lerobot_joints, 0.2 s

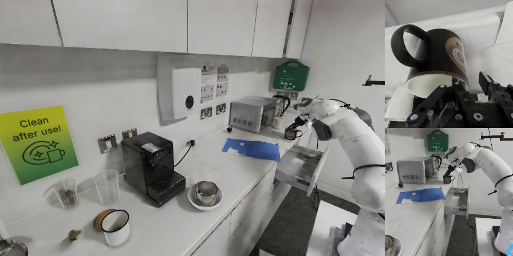R joints -43 56 -33 -60 62 119 -75, 491 -706 73, 54 -9 -83, 18 98 1, 35. Camera 187 778 602, 63 -69 -36, -74 -68 0
{"j1.pos": -43.0, "j2.pos": 55.5, "j3.pos": -32.6, "j4.pos": -59.6, "j5.pos": 62.5, "j6.pos": 119.5, "j7.pos": -74.7, "grip.pos": 40}

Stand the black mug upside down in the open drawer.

{"j1.pos": -43.1, "j2.pos": 56.2, "j3.pos": -32.6, "j4.pos": -58.9, "j5.pos": 62.9, "j6.pos": 120.8, "j7.pos": -74.9, "grip.pos": 0}
